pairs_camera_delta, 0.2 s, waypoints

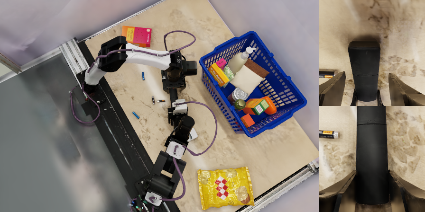R 80 22 1196, -10 -73 68, 99 -12 2, 38. L 70 -78 1198, 2 24 97, 99 -13 2, 52. Camera 1184, -1 -24 -97

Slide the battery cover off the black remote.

R: grip=-38 | L: position x=+0 y=+7 z=+18 rotation rx=+0.0 ry=-1.1 rz=+0.7 grip=+1
